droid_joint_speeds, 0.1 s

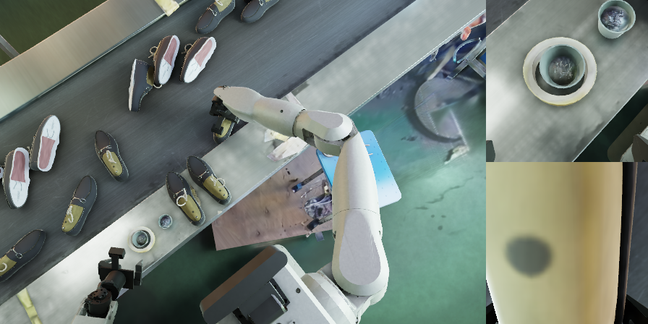R joints -66 -42 90 61 18 7 66, 699 -344 6, 6 -8 -99, 86 52 1, 75. L joints 48 85 -79 -126 68 32 0, 433 266 139, 41 -42 -81, -71 -71 0, 89. Camera 158 -1 1404, 24 -19 -95, -62 -79 0

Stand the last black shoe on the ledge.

[0.00, -0.02, 0.00, 0.00, 0.04, -0.01, -0.04, 0.62, 0.00, 0.00, 0.00, 0.00, 0.00, 0.00, 0.00, 0.00]
